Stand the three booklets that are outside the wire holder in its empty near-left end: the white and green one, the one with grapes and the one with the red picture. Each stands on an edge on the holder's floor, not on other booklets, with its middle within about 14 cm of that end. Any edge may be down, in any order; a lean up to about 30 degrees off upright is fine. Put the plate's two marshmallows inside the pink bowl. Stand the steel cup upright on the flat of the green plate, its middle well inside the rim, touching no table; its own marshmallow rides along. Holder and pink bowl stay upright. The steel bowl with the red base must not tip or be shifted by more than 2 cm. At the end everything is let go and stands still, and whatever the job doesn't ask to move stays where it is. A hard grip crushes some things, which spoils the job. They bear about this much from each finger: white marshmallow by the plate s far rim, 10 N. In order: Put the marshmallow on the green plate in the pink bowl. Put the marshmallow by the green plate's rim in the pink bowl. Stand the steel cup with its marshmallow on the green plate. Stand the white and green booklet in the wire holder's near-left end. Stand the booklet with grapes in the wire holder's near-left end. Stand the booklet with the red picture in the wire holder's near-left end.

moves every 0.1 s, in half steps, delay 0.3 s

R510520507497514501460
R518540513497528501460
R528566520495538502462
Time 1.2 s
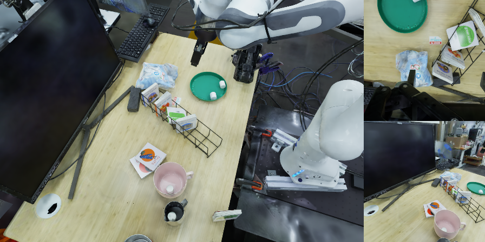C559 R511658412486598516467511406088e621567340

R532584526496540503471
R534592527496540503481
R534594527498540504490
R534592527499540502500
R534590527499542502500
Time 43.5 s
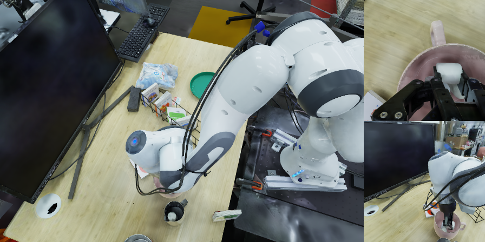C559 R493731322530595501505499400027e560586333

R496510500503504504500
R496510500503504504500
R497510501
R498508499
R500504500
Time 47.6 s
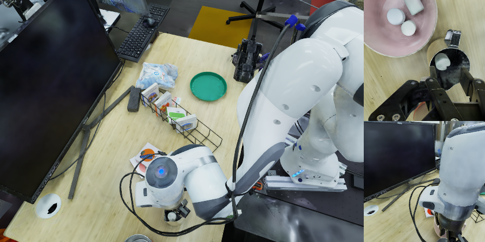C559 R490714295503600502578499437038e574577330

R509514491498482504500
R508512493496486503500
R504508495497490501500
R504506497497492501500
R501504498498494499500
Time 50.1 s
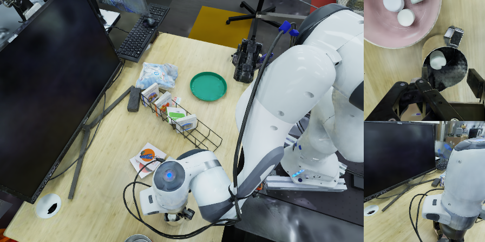C559 R491720292501600499586499448063e572578330

R497528507
R494524508
R493520510
R493520510
R494520508505502503500
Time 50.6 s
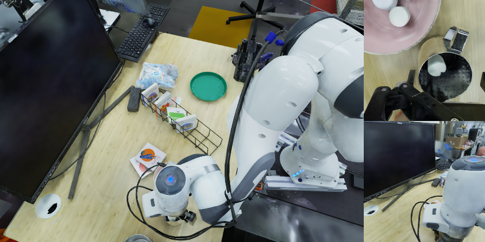C559 R492727291501600498586498449088e567581329

R492516507505502503500
R492510507505502503500
R492506507505502503500
R492504507505502503500
R492502507505502503500
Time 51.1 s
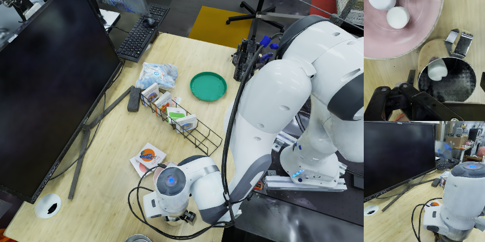C559 R492730291501600498586498449088e565582329

R492502507505502503500
R494502504
R496502500
R496502498
hold
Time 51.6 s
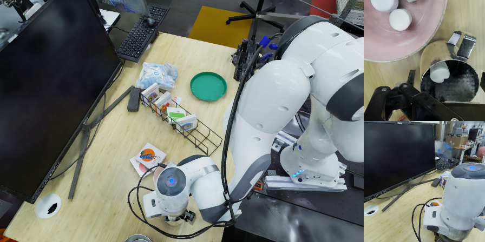C559 R491731292500600499586499449088e565583329

hold
hold
hold
hold
hold
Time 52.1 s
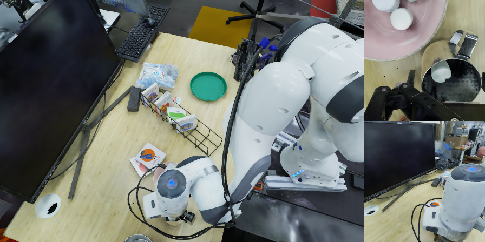C559 R491731292500600500586500448088e565583328

R502498501501500498460
R502498501501500498460
R502498501501500498460
R502500501501500498460
R502500501501500498460
R502500501501500498460
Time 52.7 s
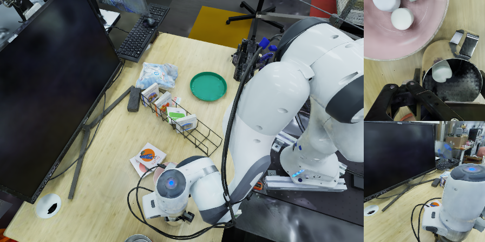C559 R491731292500600500586500448073e565583328

R502500501501500498460
hold
hold
hold
hold
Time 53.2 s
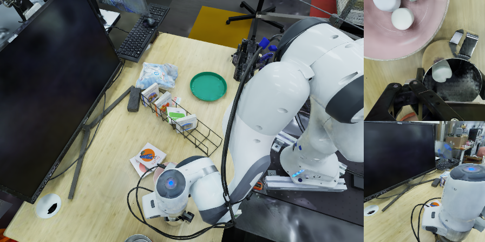C559 R491731292500600500586500448070e565583328

R503498499
R503494499
R503472499
R503452499
R511424496
R520402494
R549382499
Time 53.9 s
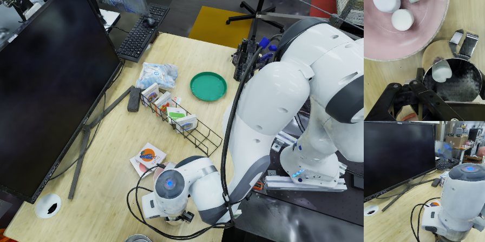C559 R491731293501600501586500448070e566582328

R574370506495502502490
R590382525495500502490
R596396541494498504490
R574430540496498505490
R552458531
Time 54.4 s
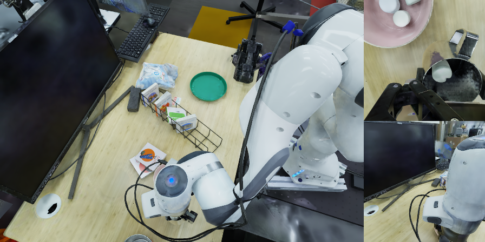C559 R494716291501600501585500447070e575576330

R531478519
R520488509
R514492504
R507492503
R502492501
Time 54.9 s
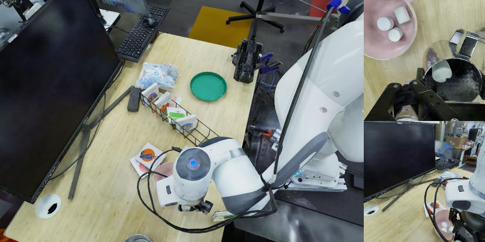C559 R503706296500600501585500447070e591570333

R498494499
R496496498
hold
hold
R498502499
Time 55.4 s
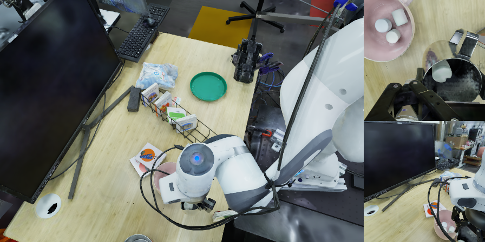C559 R505705296500600499585500448070e593569333

hold
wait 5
R514490522
R528478544
R541466564
R545460583
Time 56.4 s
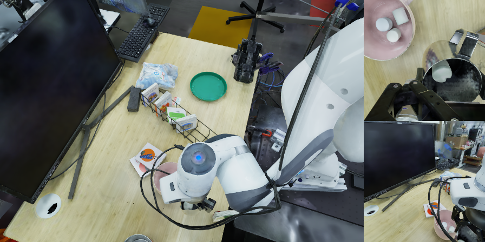C559 R505704296499600499585500448070e594569334

R547458593
R547460597
R544466598
R540470598
R536474597
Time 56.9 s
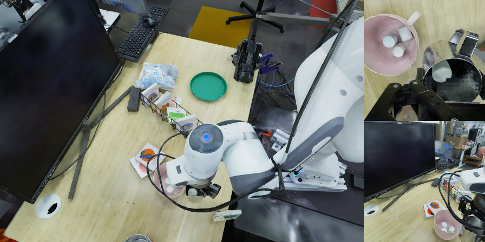C559 R509701308499600499585500448070e603567336

R533478598
R531480599
R529482598503498499490
R526484599
R525488602
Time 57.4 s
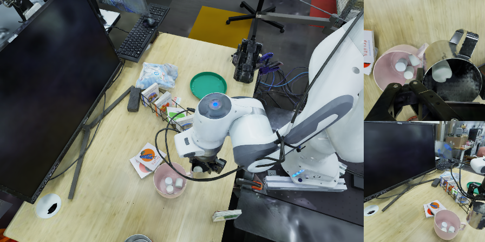C559 R514697326498600499585501448070e613566339

R523488602
R522490603
R522492603
R520494602
R520496602
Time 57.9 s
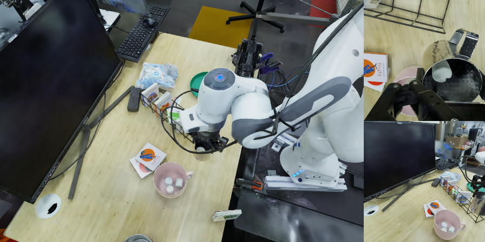C559 R517696343497600499585502447070e618566341

R520496602
R518498602
R516500603
R510502604
R507504607
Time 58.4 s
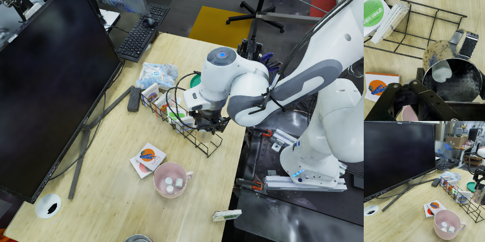C559 R519696362497600499585502447070e619567343

R503508610
R502512612
R500514613504498495490
R500518613506498496490
R501520615506498496490
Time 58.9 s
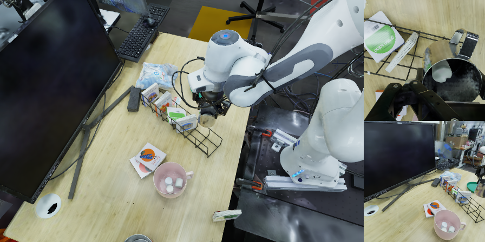C559 R522697379497600498585502448070e618567345

R502522614504498495490
R503524614504498495490
R503526614504498495490
R502526612
R502530612
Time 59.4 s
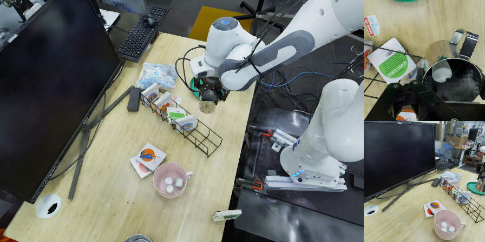C559 R524699396496600499585503448070e611567349

R502532612
R503534610
R505536611501500494490
R505540611501500494490
R505540611503500495490
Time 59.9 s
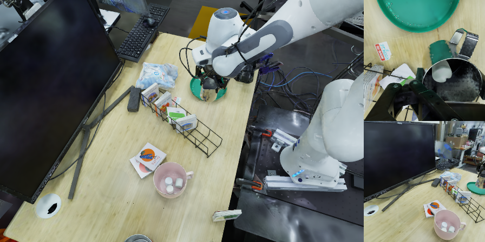C559 R527703414496600500585503448070e601568353

R505546611503498493490
R506550609503498493490
R505552606501498494490
R503560592501498494490
R500562575
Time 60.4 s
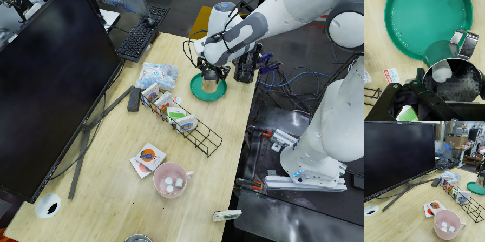C559 R529710431497600499585502448070e589572359

R496558556
R490554535
R489546523
R488540516
R489532515
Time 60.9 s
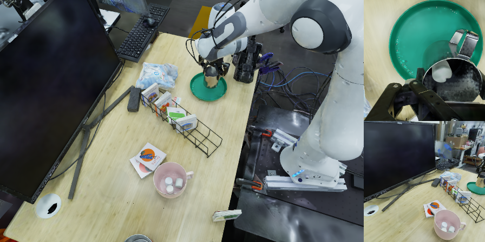C559 R532719443499600499585500448070e578578366

R489528515
R489520515
R491518514
R491516514
R492518512
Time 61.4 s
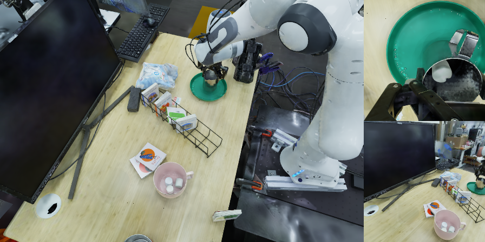C559 R532726444500600499585500448070e573582369

R490518511
R490516511
R490512513
R490508513
R490504513
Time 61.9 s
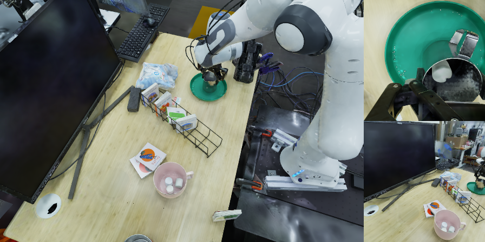C559 R532728444500600499585500448070e572583370

R490504511
R490504511
R493504510
R497504507
R498504504
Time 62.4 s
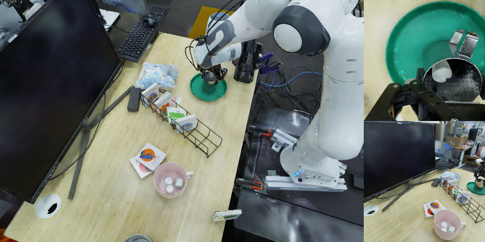C559 R531729445500600500585500448070e571583370

hold
hold
R502498496
R502496496
R502496496
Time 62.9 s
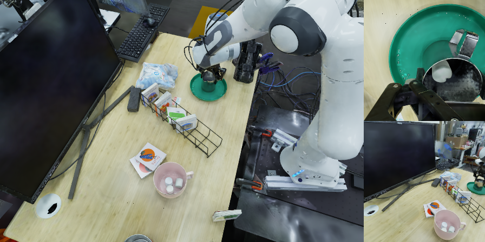C559 R530730446500600500586500448070e570585371

R502496496
R502496496
R502496496
R502496496
R502496496500500500518
R502496496500500500518
R502496496500500500518
R502498496500500500512
R503500495
R504502495
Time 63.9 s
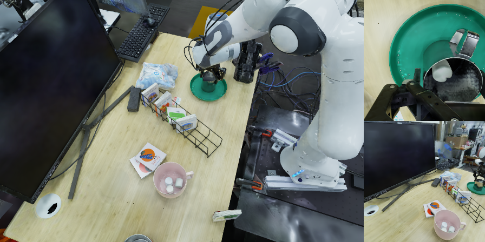C559 R530730446500600500586500448080e570585371

R504502495
R504502495
R502500496
hold
hold
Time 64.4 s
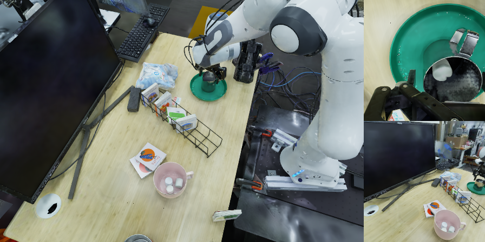C559 R530729446500600500586500448088e571584371

hold
R500476500
R500454500
R502436487501504498500
R504426473502510496500
R505442443501516494500
R505460418501520494500
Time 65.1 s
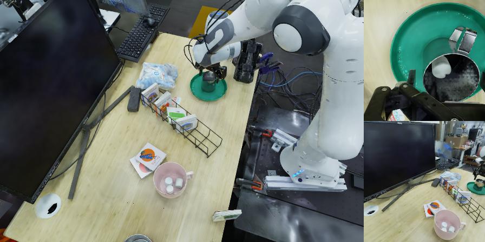C559 R530727446500600500586500449088e572583370

R507478406501522494500
R510488400503522493500
R510492403503522493500
R509492407504522495500
R507494410506522496500
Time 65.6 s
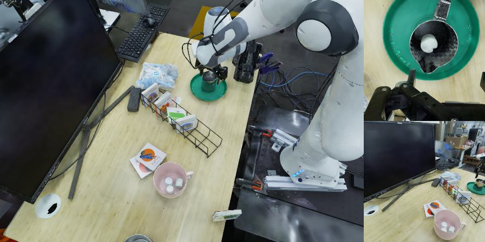C559 R530718434503600499582497442088e580576362

R506494412508522497500
R505494414508522497500
R501494414507522499500
R499492413507522499500
R498492415507522499500
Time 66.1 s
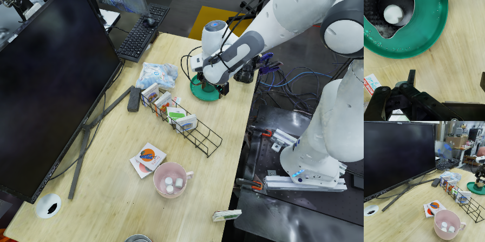C559 R531718415509600498574492433088e587572356

R495492412507522499500
R496492410508522497500
R496492410508522497500
R497490408508522497500
R499490409506522496500
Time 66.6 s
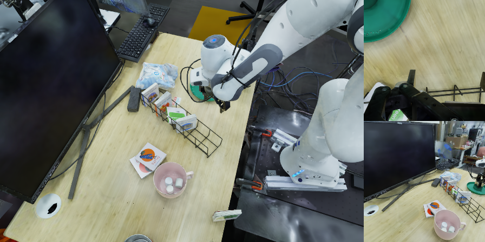C559 R532717397512599499566492425088e594569352

R501488410506522496500
R500488411507524494500
R498486411507524494500
R498486411507522494500
R498486411506522496500
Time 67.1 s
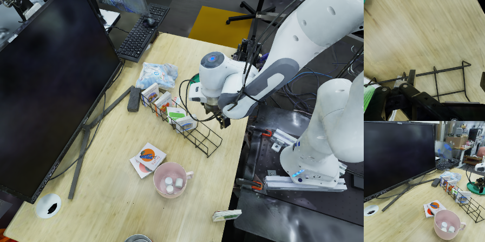C559 R532717378515599500556492418088e599568349

R499488409506522496500
R499488409506524496500
R499488404504524497500
R498486402504524497500
R498486402504522497500
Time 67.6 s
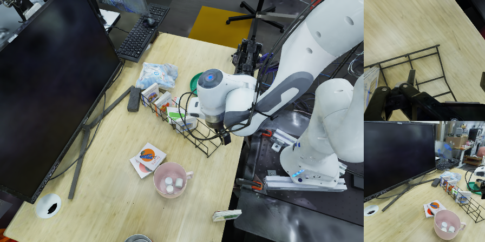C559 R533715361519598502547493412088e603567346

R498486402505522498500
R499486400504522500500
R498488402503522499500
R499488400503520499500
R499488400503520499500
